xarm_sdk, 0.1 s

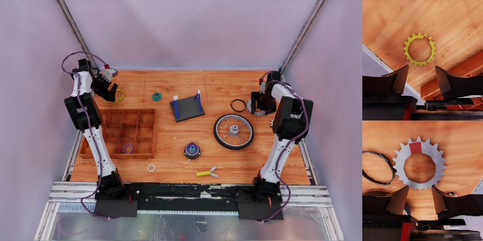R 423 -383 18, 30 -1 -95, -5 -100 -1, 69. L 506 440 45, 38 -30 -87, -59 -80 2, 81. Camera -181 8 936, 51 3 -86, 2 -100 -2
right.set_servo_cartesian([422.8, -382.7, 18.4, -179.5, -17.3, -3.1])
right.set_gripper_position(661)
left.set_servo_cartesian([506.1, 439.7, 45.4, 178.9, -29.0, -35.9])
left.set_gripper_position(776)

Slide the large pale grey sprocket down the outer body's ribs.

right.set_servo_cartesian([423.0, -382.6, 23.4, -179.8, -17.7, -3.0])
right.set_gripper_position(273)
left.set_servo_cartesian([506.1, 439.7, 45.2, 178.8, -29.0, -35.8])
left.set_gripper_position(777)
